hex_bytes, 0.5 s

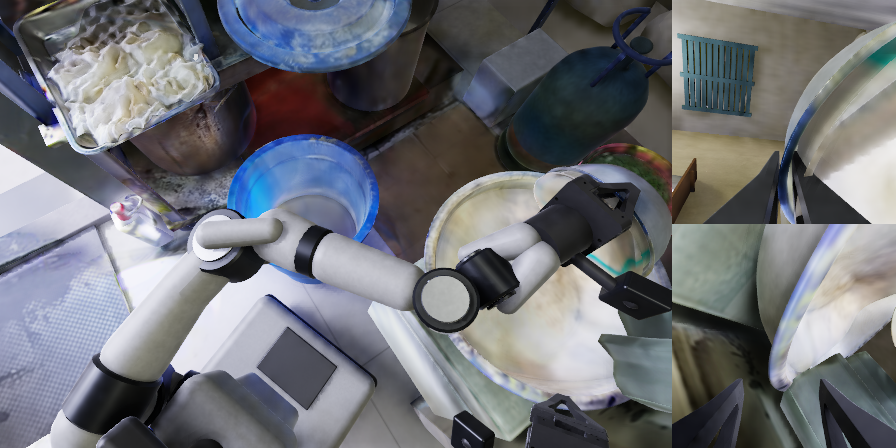R 278 475 -95, 53 73 44, 2 -52 85, 48. L 332 357 158, 88 5 48, 3 99 -16, 8. Camera 1324, 0 95 32, 100 0 0

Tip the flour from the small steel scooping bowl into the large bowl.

80080080080080080070D83A84F756ACD7257BBFFF
